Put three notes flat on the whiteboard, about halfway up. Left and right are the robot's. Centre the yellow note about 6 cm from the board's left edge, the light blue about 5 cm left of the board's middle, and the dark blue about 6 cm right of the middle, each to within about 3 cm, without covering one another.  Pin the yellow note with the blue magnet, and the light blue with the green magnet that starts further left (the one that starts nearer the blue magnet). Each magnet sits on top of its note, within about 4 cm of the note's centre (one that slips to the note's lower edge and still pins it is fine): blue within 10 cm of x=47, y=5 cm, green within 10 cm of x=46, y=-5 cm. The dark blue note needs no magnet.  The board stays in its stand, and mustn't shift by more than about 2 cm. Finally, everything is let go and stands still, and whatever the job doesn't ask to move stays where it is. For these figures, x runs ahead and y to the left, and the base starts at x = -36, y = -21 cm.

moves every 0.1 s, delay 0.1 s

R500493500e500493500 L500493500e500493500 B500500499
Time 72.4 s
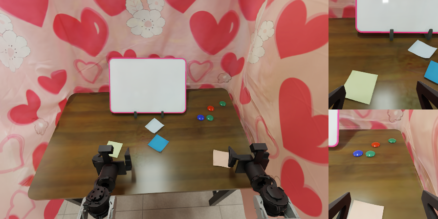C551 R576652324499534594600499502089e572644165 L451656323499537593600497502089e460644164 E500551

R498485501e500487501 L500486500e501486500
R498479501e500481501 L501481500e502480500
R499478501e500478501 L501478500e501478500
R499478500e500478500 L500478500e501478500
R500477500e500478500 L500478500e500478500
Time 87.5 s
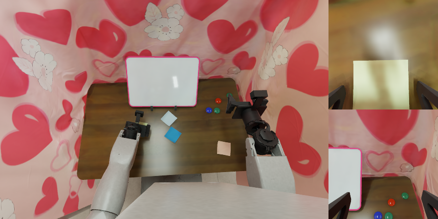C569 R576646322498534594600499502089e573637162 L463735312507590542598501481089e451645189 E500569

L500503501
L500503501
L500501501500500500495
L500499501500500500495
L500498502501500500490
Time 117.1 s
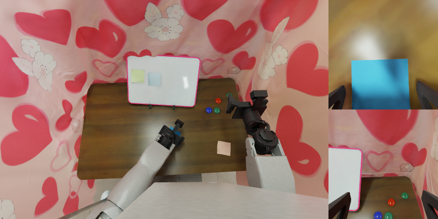C569 R576646322498534594600499502089e573637162 L513737301524590537582502443089e450646194 E500569

L501505501
L501503501500499500495
L501501501500499500495
L500501501500500500490
L500501501500500501490
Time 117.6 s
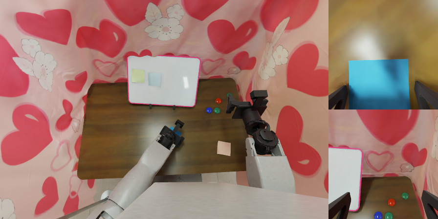C569 R576646322498534594600499502089e573637162 L514738301524590536582501443083e450646194 E500569

L497501502500499501490
L496501503501499501490
L496501503501500501490
L496501503501500501495
L495501504501499501495
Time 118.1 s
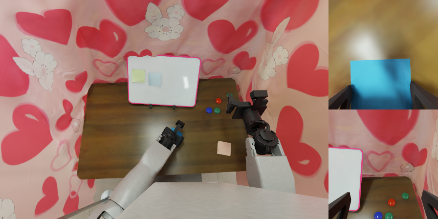C569 R576646322498534594600499502089e573637162 L515738300524590536582500443073e451646194 E500569

L495501504501499501495
L495501503501500501505
L495501503
L495501503
L496500503
L497500504
L497500504
L497500503
L496501503
L496501503
L496501503
L496501503
L496501503
L496488507
L496476510502499501500
L496461524507496499500
L497455534511494497500
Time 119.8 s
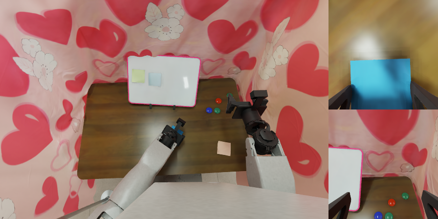C569 R576646322498534594600499502089e573637162 L515732304524589539583502444073e451646194 E500569

L496455545515492496500
L499457550519491495500
L502460556522489494500
L502464558522488494500
L502469561522488494500
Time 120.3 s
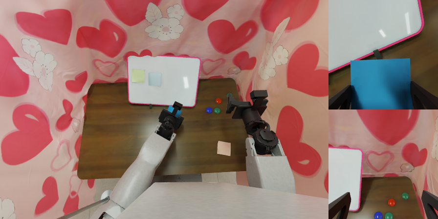C569 R576646322498534594600499502089e573637162 L512711328520570569591512461073e456646196 E500569

L501471564522489494500
L500478562519491495500
L500482560516492496500
L500489555511494497500
L501493550508496497500
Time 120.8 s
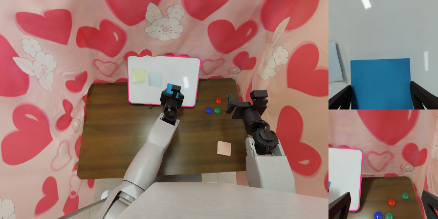C569 R576646322498534594600499502089e573637162 L511701355512542590597513481073e467647209 E500569

L501498542505498498500
L500502535e501493539
L500505526e497494532
L500504521
L497504514
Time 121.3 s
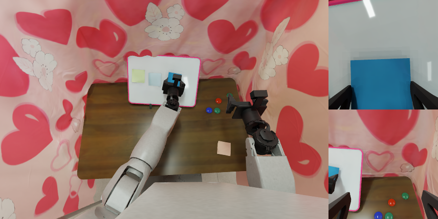C569 R576646322498534594600499502089e573637162 L513701375510534593598512485073e472645228 E500569

L497505508
L498503503
L497503501e494498504
L497504499e494499503
L499504499
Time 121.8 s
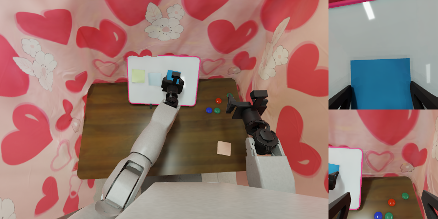C569 R576646322498534594600499502089e573637162 L513702378509533594598511486073e472644232 E500569

L496502501
L496501501
L496501500
L496501500
L497501500
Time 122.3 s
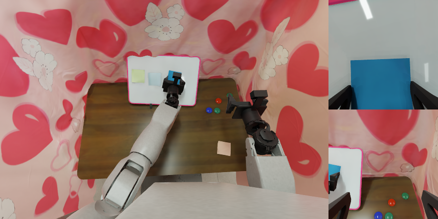C569 R576646322498534594600499502089e573637162 L514702377510534594598511485073e471644232 E500569

L497501500
L497501500
L498500500
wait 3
L499497496
L499496492
L500499489
L504504486
